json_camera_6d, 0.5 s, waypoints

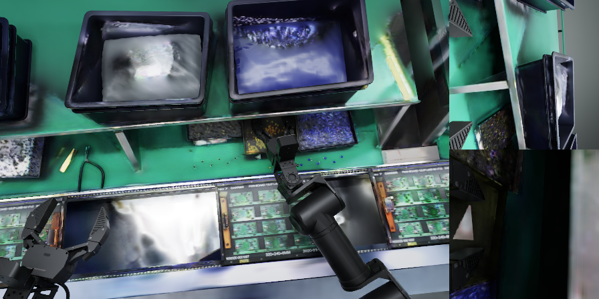R 133 -121 913, -19 -83 52, 98 -19 4, 67. L -317 108 670, 17 -80 58, 98 18 -4, 108. Camera 997, 0 -34 -94
{"right": {"position": [0.133, -0.121, 0.913], "rotation": [-0.066, -0.518, -0.853, 0.980, -0.193, 0.042], "gripper": 0.067}, "left": {"position": [-0.317, 0.108, 0.670], "rotation": [0.077, -0.575, -0.815, 0.983, 0.182, -0.036], "gripper": 0.108}}

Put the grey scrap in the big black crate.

{"right": {"position": [0.130, -0.125, 0.924], "rotation": [-0.062, -0.516, -0.854, 0.980, -0.194, 0.046], "gripper": 0.066}, "left": {"position": [-0.317, 0.108, 0.670], "rotation": [0.077, -0.575, -0.815, 0.983, 0.182, -0.036], "gripper": 0.108}}
